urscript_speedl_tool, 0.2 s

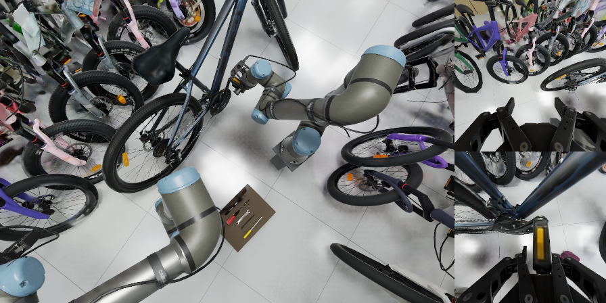R 65 1135 576, -25 94 22, 65 -1 76, 42. L -593 709 -121, -29 88 36, 78 0 62, 88. Camera 1579, 0 98 20, 100 0 0

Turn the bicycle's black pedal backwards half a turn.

speedl(in_tool([0.014, -0.052, -0.023, 0.00, 0.00, 0.00]), a=5) # right
rq_move(133) # right
speedl(in_tool([0.000, 0.000, 0.000, 0.00, 0.00, 0.00]), a=5) # left
rq_move(0) # left
